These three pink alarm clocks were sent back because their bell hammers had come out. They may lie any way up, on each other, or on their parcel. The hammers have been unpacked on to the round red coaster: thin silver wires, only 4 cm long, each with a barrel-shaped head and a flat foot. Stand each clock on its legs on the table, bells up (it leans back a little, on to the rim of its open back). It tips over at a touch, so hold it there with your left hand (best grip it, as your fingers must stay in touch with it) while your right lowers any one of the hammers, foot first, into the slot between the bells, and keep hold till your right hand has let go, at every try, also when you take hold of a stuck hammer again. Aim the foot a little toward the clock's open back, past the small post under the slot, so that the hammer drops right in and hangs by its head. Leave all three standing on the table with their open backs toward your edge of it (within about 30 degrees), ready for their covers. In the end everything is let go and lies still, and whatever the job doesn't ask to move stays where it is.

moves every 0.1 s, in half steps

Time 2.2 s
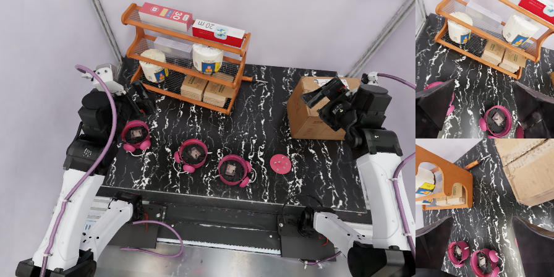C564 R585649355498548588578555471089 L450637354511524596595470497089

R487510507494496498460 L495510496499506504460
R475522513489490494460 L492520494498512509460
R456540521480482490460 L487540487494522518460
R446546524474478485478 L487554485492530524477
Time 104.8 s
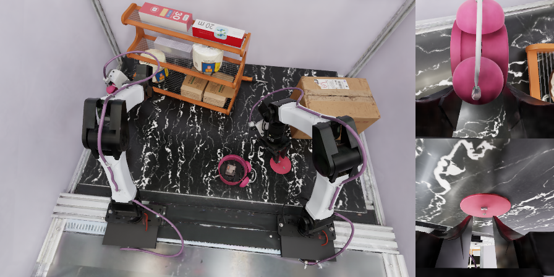C564 R572716334513598482580500559028 L415702399430558541539482590057

L503492502
L502494501
L502494501
L502494501
L502494501
L503494500
L502494501
L503494500
L502494501
L502500501
L502506501504500498490
L501514498
L501520498
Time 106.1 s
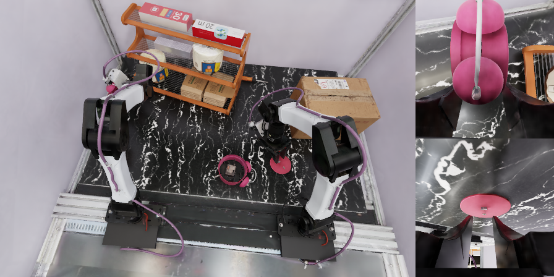C564 R572716334513598482580500559028 L415701400430557543539480590057

L502528494
L501530488
L501534486
L501534483493502500490
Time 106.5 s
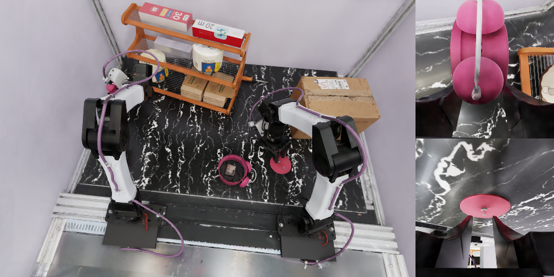C564 R572716334513598483580500559028 L416701401430556545539477589057

L501532483493502500490
L501534483493502500490
L499532482493500500490
L499528484493500500490
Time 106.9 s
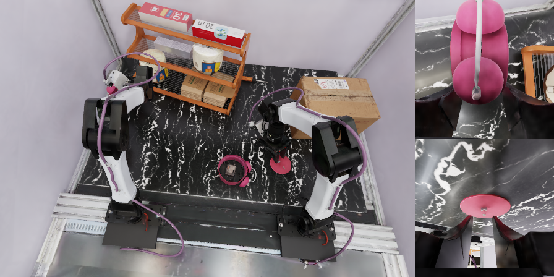C564 R572716334513598483580500559028 L415703400430556544539478590057

L500518490
L501510496
L501510498
L501508498
L501508498
L501508498
L501506498
L500506500
L500506500
L500506500
L500506500
L500506500
L500506500
L500504500
L500506500
L500504500
L500504500
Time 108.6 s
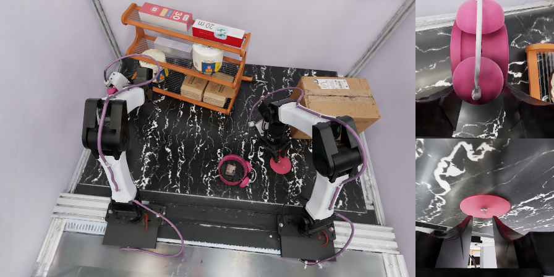C564 R572716334513598483580500559028 L415704399430557543538479590057

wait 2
L502506501
L502510501
L502508501
L501508498
L501508498
L501508498
L501508498
L501508498
L502508497
L502508497
L501508496
L501508496
L501508496
L501508496
L501508496
L501508496
L501508496
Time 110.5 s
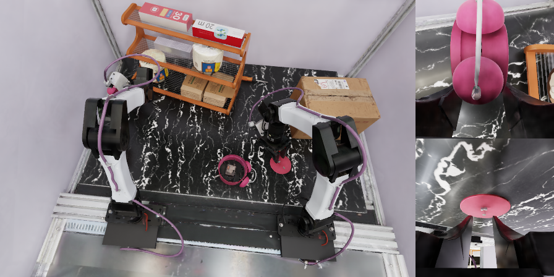C564 R572716334513598483580500559028 L415704400430556544538478590057

L501508496
L501508496
L501508496
L501508496
L501506496
L501506496
L501506496
L501506496
L501506496
R503506500 L501500498497502500529
R503512500 L503492500497502500529
R504518498 L503492500497502500528
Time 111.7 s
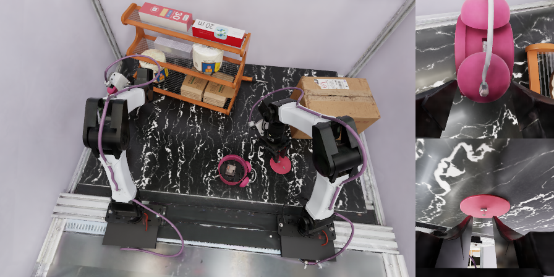C564 R572716334512598483580500559028 L415705399430557543538478590083

R507522498 L503484500
R508526493 L516470492
R510526493 L531458483
R509526492 L544446473
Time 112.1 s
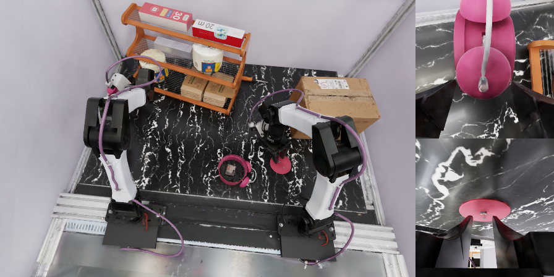C564 R573718334512598484581500559028 L417707398431558543539480590085

R509524492 L549436469
R509522492 L540424471
R509520492 L525420474506496502500
R509518492 L513428480506496502500
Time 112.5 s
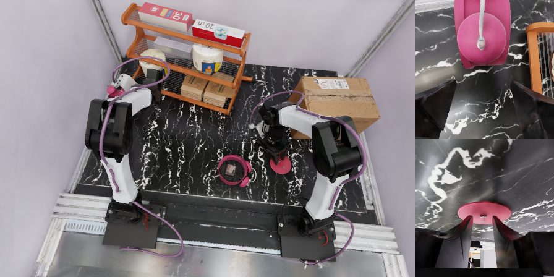C564 R573719334512598484581500559028 L424704395432559543540481590085

R508514493 L511432483506496502500
R506512495 L511432489508498503500
R506512495 L513426493510498503500
R505512494 L515424494510498503500
